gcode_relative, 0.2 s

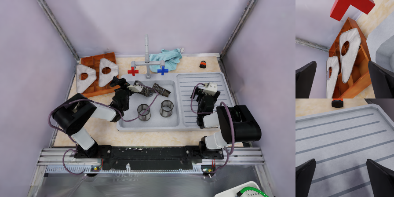R 342 -342 95, 94 -30 -16, -30 -95 2, 87. L 380 164 155, 100 5 -5, -2 -51 -86, 87. Camera -128 -28 855, 49 3 -87, 1 -100 -3

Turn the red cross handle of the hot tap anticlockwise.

T2 G91 G1 X2.9 Y-37.8 Z14.3 A14.9 B0.0 C-2.1 S87.0
